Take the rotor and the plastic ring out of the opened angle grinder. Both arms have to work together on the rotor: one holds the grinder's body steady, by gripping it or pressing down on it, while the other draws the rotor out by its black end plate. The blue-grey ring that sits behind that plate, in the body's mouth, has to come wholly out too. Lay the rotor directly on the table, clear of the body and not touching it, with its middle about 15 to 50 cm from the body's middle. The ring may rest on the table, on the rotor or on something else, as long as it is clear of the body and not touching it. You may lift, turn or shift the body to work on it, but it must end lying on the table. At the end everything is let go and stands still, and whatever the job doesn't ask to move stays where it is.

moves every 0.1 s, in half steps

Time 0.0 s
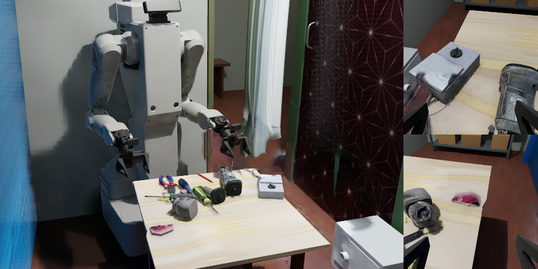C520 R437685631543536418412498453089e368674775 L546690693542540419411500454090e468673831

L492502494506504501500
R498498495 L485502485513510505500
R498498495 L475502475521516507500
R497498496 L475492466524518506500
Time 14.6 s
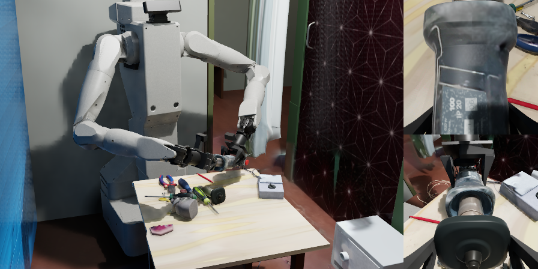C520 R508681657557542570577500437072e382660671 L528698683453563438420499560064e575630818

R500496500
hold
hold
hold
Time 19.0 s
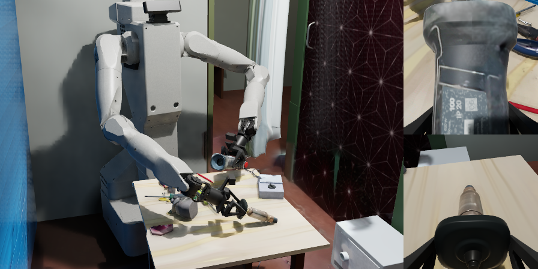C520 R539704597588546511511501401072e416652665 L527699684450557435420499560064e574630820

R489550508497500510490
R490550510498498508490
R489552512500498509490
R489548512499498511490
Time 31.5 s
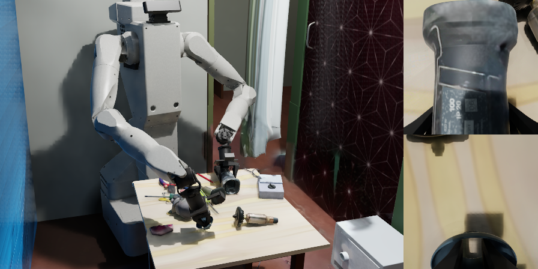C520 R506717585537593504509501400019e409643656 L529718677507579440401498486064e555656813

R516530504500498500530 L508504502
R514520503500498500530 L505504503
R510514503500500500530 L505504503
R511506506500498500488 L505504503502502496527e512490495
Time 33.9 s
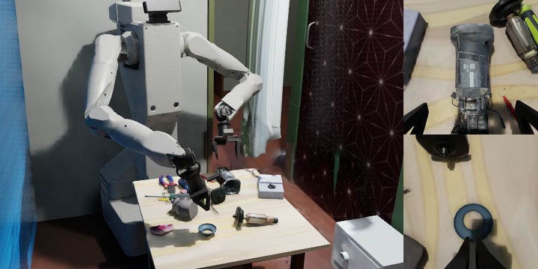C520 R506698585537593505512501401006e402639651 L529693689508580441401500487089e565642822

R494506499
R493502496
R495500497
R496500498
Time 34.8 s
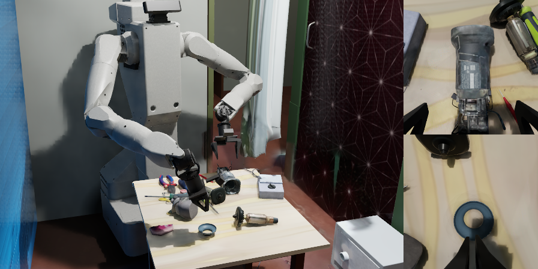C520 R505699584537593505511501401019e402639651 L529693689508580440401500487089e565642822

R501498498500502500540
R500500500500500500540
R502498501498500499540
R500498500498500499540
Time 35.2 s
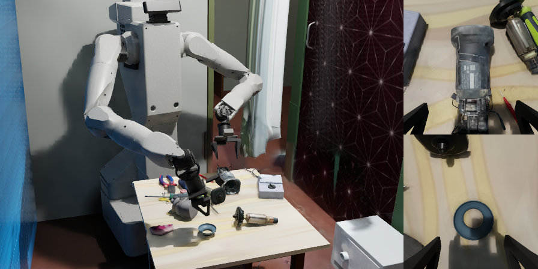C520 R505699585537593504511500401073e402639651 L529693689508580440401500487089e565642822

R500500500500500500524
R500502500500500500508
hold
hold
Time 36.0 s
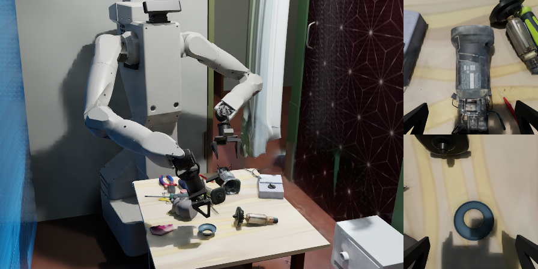C520 R505699585537593504511500401088e401639651 L529693689508580440401500487089e565642822

hold
hold
hold
hold
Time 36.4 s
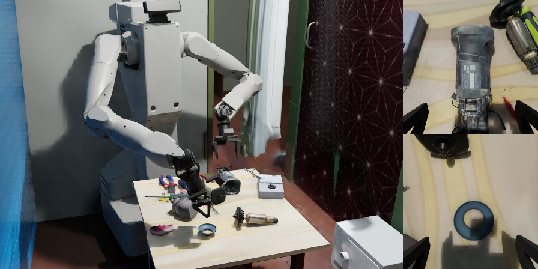C520 R505699585537593504511500401088e401639651 L529693689508580440401500487089e565642822

hold
hold
hold
hold
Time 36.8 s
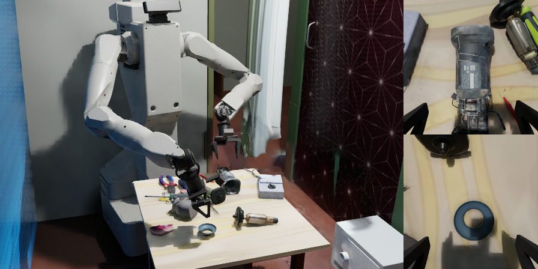C520 R505699585537593504511500401088e401639651 L529693689508580440401500487089e565642822

done
